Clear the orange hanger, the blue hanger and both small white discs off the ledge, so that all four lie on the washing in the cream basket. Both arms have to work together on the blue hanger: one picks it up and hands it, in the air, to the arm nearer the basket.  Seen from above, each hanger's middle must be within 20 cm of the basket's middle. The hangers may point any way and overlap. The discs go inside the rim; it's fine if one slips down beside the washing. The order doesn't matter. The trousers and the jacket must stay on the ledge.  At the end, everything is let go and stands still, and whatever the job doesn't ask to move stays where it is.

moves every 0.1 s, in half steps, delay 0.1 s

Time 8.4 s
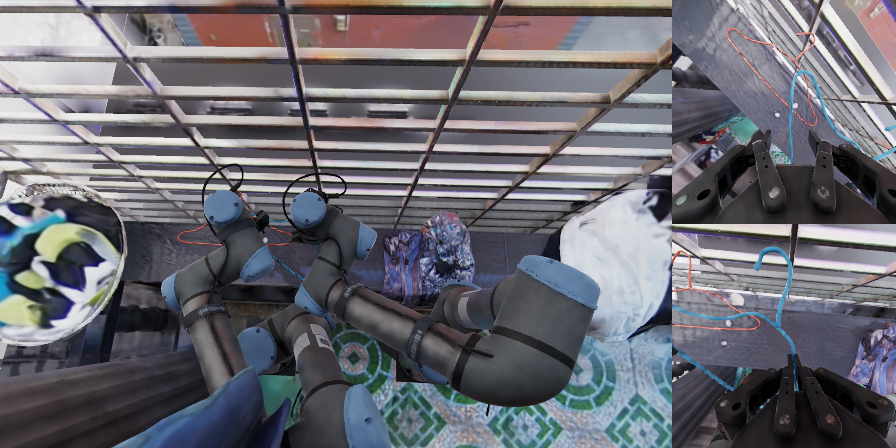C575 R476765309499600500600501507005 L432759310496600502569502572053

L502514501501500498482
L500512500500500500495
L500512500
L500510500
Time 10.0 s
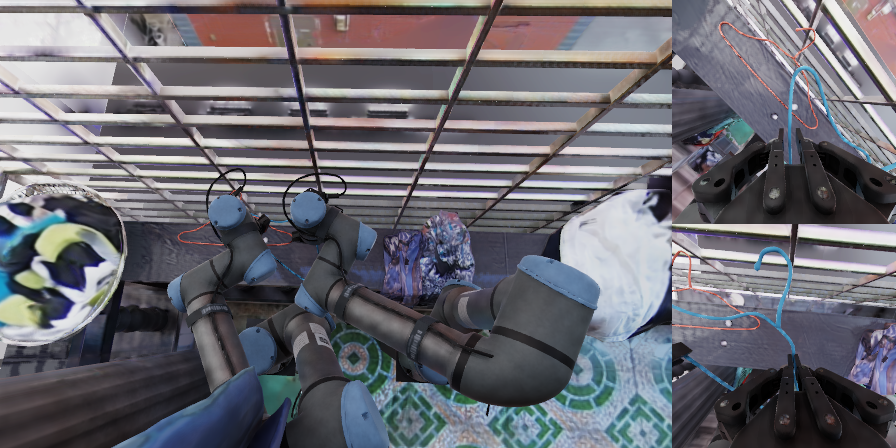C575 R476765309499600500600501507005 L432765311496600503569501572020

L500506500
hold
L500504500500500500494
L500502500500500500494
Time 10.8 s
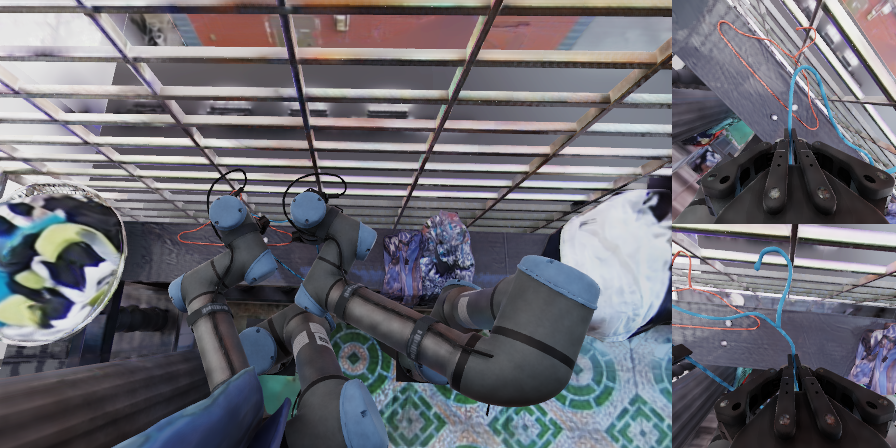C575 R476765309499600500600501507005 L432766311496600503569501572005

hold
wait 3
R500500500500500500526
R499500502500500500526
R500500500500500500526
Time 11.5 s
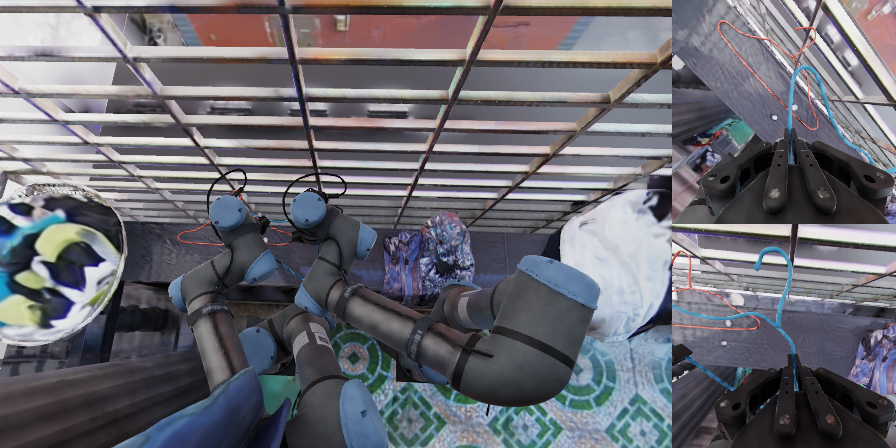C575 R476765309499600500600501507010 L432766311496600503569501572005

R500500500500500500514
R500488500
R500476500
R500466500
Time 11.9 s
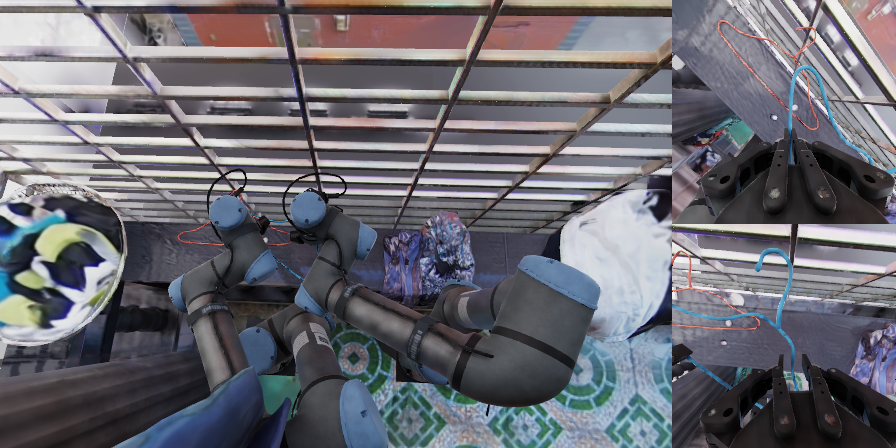C575 R476764309499600500600501507030 L432766311496600503569501572005

R500466500
R500466500
R500466500
R500474500
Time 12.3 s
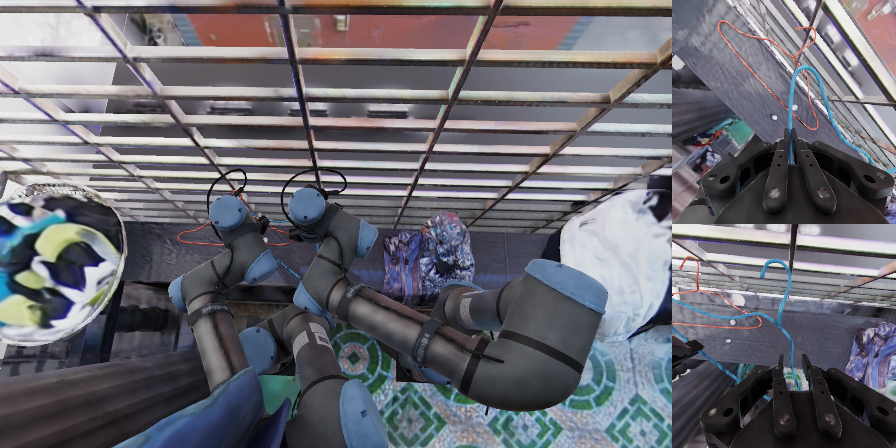C575 R476759309499600500600501507030 L432766311496600503569501572005

R499486502
R499496502
hold
hold
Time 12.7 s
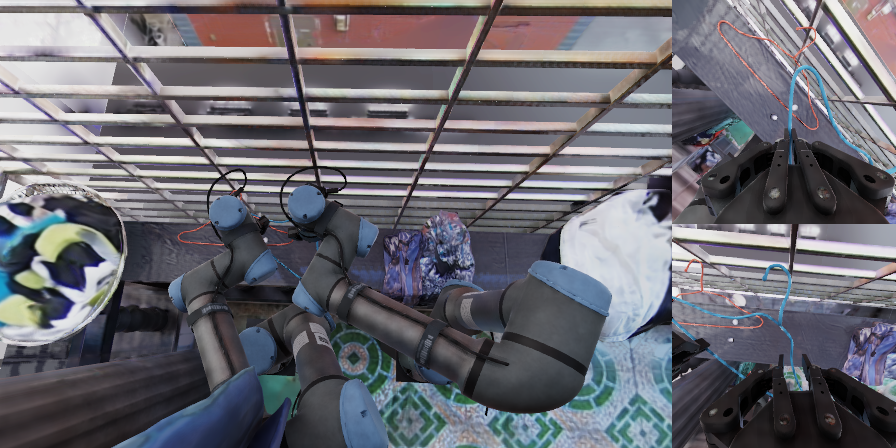C575 R476756309499600500600501507030 L432766311496600503569501572005

hold
R512490512502504501500
R545462538504514505500
R596420574512528512500
R653380598519542516500
R704354603527552518500
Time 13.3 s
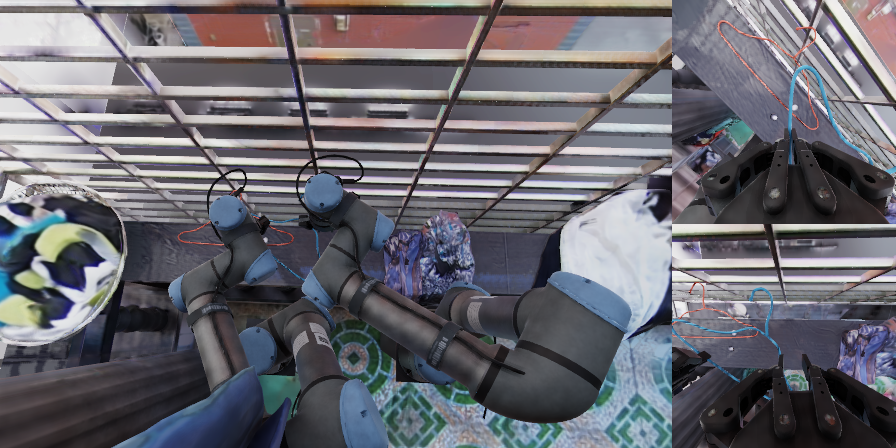C575 R487747318495600505600505496030 L432766311496600503569501572005

R746338586531560518500
R667394546521540512500
R681392520523542509500
R698390495525544508500
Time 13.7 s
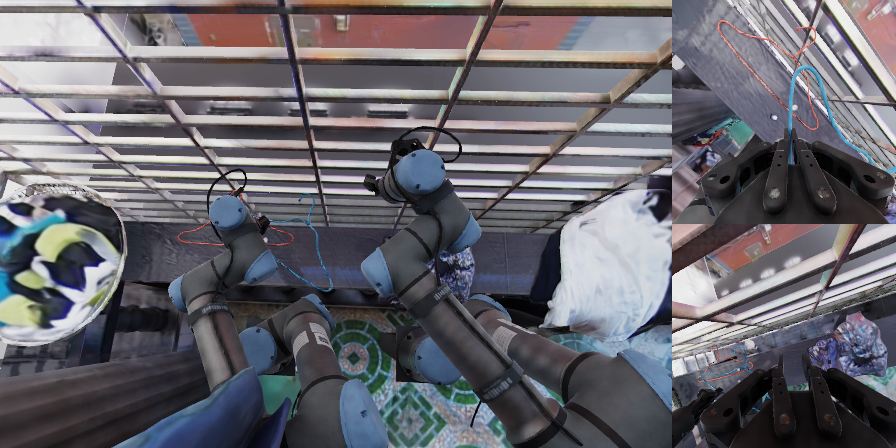C575 R523724331490597523593517468030 L432766311496600503569501572005

R680398493524540507500
R658412471520536505500
R646420456520536502500
R674406439524544502500
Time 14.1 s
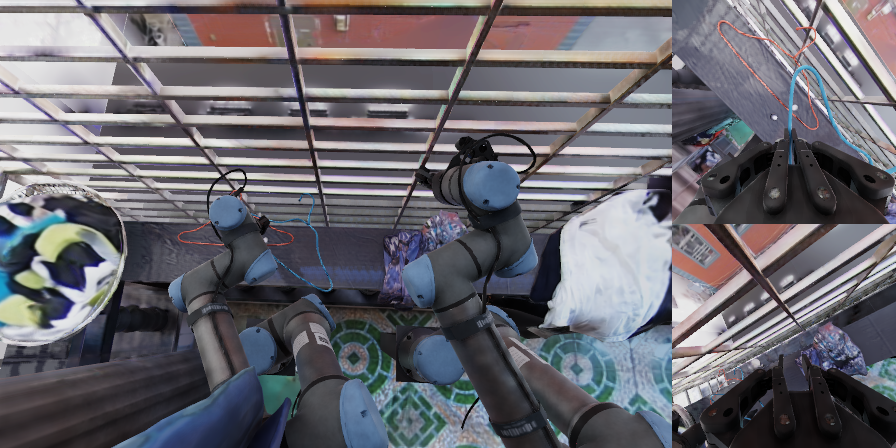C575 R553707328494592538582526450030 L432766311496600503569501572005

R606442453515528502500
R546474476506512501500
R511492493
hold
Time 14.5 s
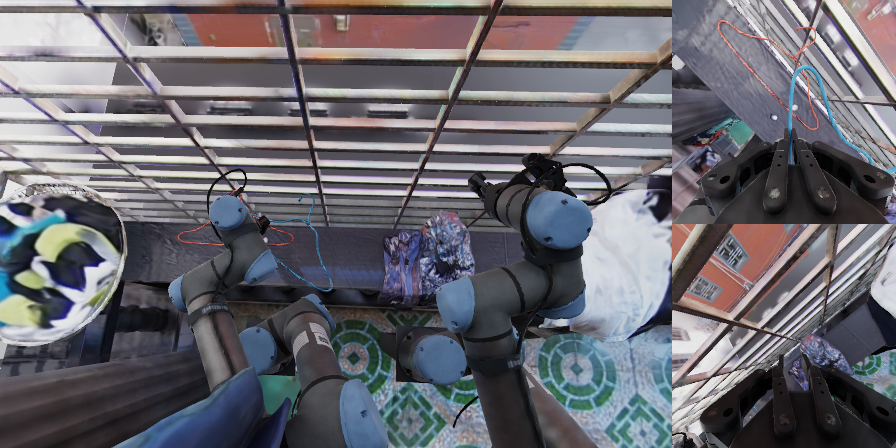C575 R572697321500589546573532439030 L432766311496600503569501572005

hold
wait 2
L484492507
L442472529
L376444555
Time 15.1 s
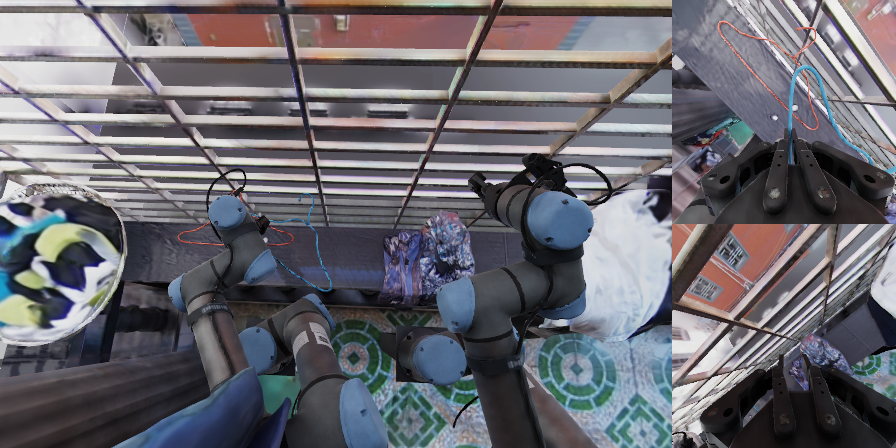C575 R572697321500589546573532440030 L431765312496600503569501572005

L309422569
L258414563498502499496
L223416538
L215426505
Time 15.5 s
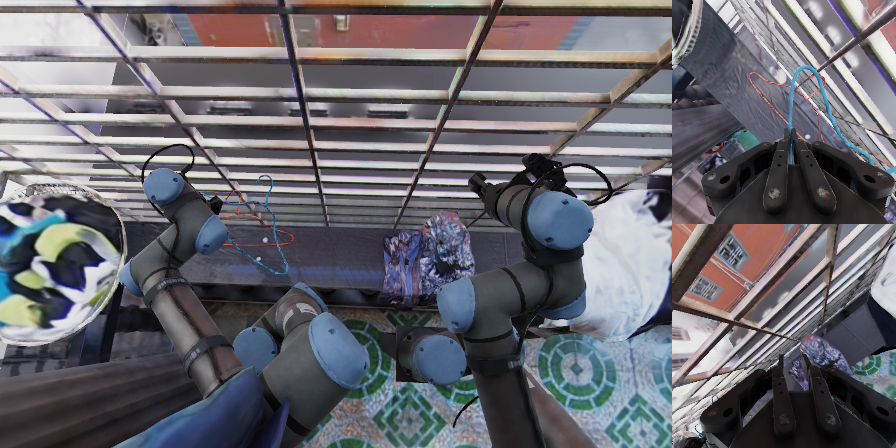C575 R572697321500589546573532440030 L396752322496600502570501572005

L232440476
L280456460502500501496
L354474464
L433488480
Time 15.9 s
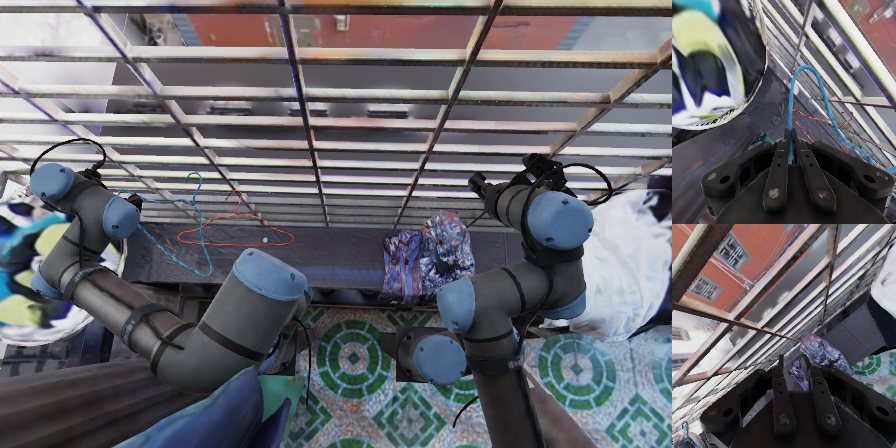C575 R572696321500589546573532440030 L352742319496600503570501571005

L482496494
hold
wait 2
L485498503500502500496
L448500507501506498496
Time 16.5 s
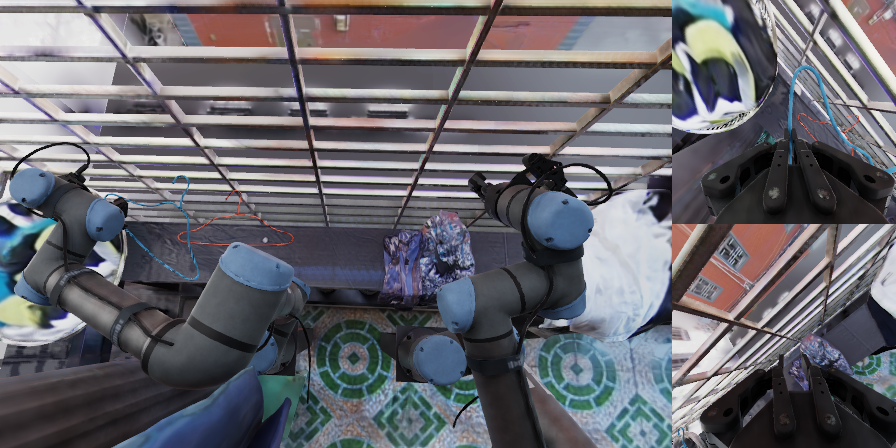C575 R572696321500589546573532440030 L346741317496600503570501571005

L390502510501510498496
L336512511500512500496
L294526505500516500495
L270546493500518500496
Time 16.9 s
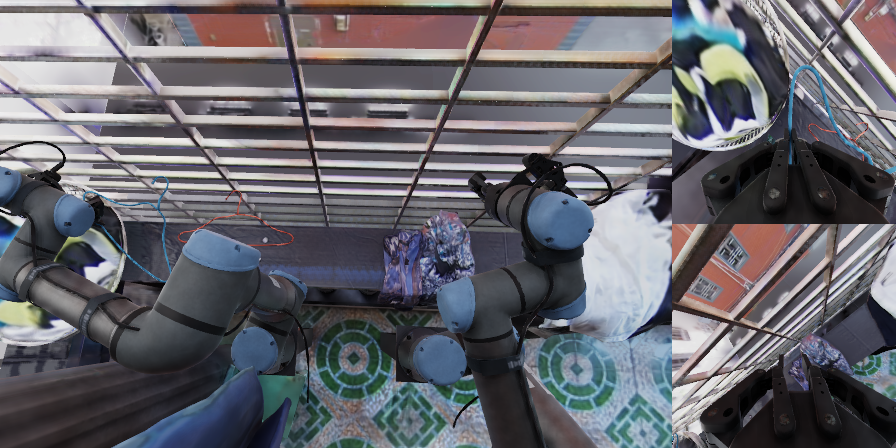C575 R572696321500589546573532440030 L326742319497600503574500567005

L259564477501520498496
L267580464500518500495
L286590454500518500496
L320592451500516500495
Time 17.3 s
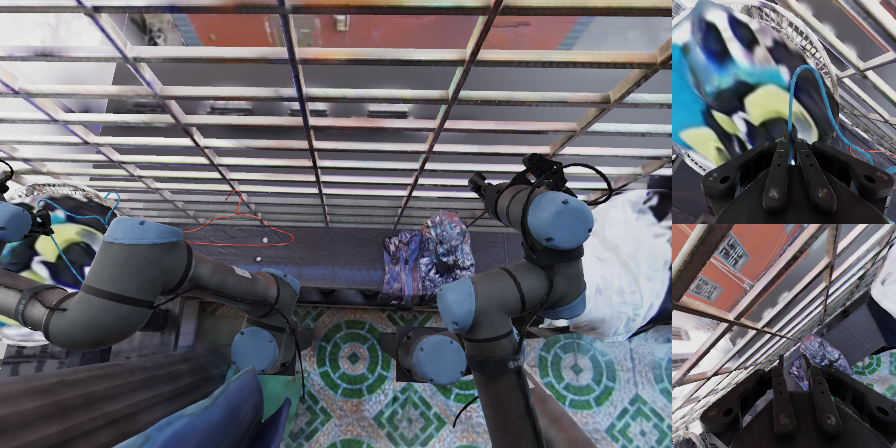C575 R572696321500589546573532440030 L283753315498600504582500558005

L362580455500512500496
L415554467500508500496
L463526483
L489506496
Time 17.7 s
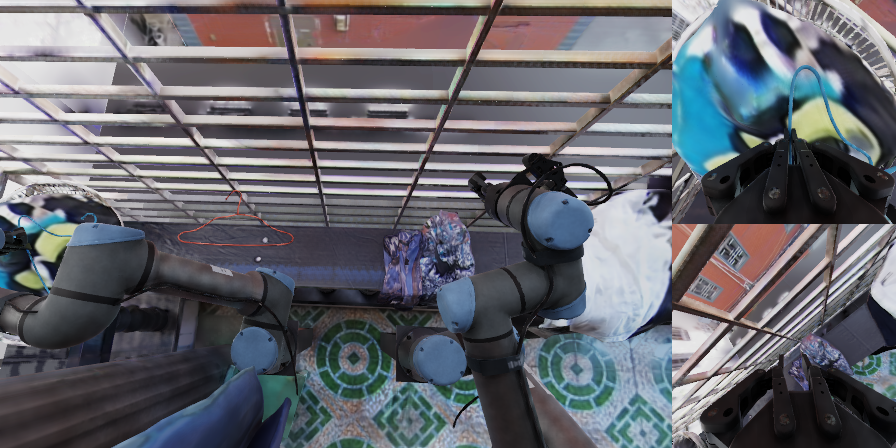C575 R572696321500589546573532440030 L261766308498600504586500551005

hold
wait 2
L499512502
L499524502
L500534500
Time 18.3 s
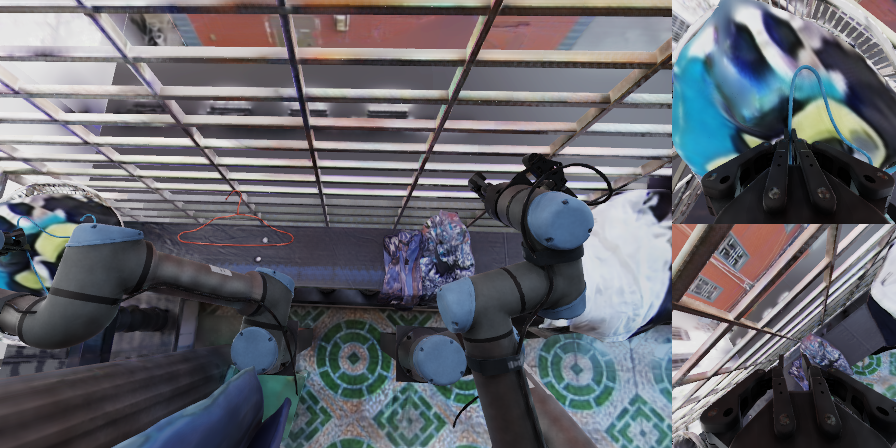C575 R572696321500589546573532440030 L260767308497600504586500551005

L503534499
L503532499
L502526501
L500522500
